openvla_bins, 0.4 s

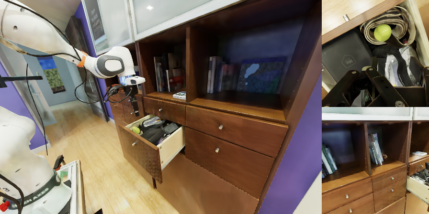R -143 36 627, 15 92 35, -34 -29 90, 53. Camera 188, -8 -93 -36

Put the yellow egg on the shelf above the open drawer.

124 140 132 125 170 151 155
